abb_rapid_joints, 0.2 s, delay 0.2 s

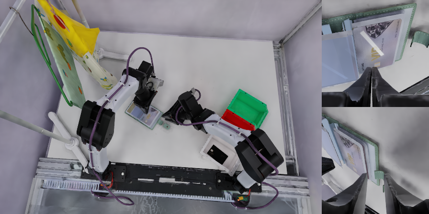R joints 41 106 57 -3 -14 76, 275 40 34, 28 58 -77, -39 -66 -64, 20. L joints -21 116 86 -63 19 7, 292 134 48, -17 -29 -94, -43 -83 34, 0. Camera 44 49 966, 28 2 -96, 7 -100 0
T_ROB_R: MoveAbsJ [41.4,106.3,57.0,-3.1,-13.8,75.6], vmax, fine, tool0;
T_ROB_R: g_MoveTo 20.0;
T_ROB_L: MoveAbsJ [-21.1,116.2,86.2,-62.8,18.9,6.8], vmax, fine, tool0;
T_ROB_L: g_MoveTo 0.0;

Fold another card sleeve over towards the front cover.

T_ROB_R: MoveAbsJ [42.0,106.4,58.8,-1.0,-12.9,75.7], vmax, fine, tool0;
T_ROB_R: g_MoveTo 20.3;
T_ROB_L: MoveAbsJ [-21.1,116.2,86.2,-62.8,18.8,6.8], vmax, fine, tool0;
